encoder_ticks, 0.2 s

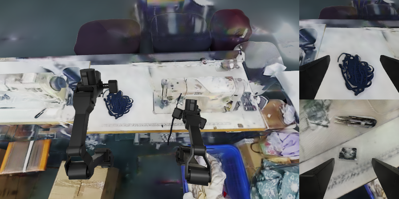R joints -8 64 29 -29 8 16, 237 -268 54, 41 -20 -89, -44 -90 0, 65. L joints 0 70 73 -45 -1 -1, 349 209 281, 74 1 -67, 2 -100 0, 86. Camera -118 -40 973, 47 1 -88, -2 -100 -2
1954,2773,2377,1717,2138,2230,65,2044,2844,2878,1537,2038,2034,86

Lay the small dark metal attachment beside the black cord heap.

1954,2781,2376,1727,2137,2228,65,2044,2844,2878,1537,2038,2034,86
